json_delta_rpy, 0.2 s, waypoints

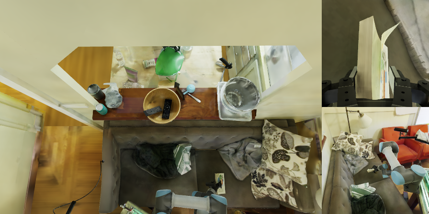R 485 -371 175, 72 -23 -65, 38 -66 64, 39. Camera 368 226 2268, 23 14 -96, 51 -86 0

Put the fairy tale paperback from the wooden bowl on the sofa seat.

{"arm": {"position": {"x": -5.0, "y": 8.4, "z": -12.8}, "grip": 0.94}}
